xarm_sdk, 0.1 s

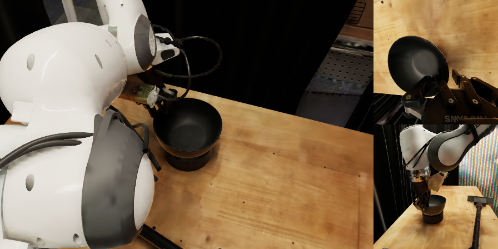R 581 151 110, -1 -21 -98, 7 98 -21, 28. Camera 62 -139 834, 56 23 -79, 38 -92 0
arm.set_servo_cartesian([581.3, 151.2, 110.5, -167.8, 0.0, 176.1])
arm.set_gripper_position(299)

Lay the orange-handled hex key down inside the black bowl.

arm.set_servo_cartesian([580.9, 157.1, 130.5, -167.7, -0.2, 176.1])
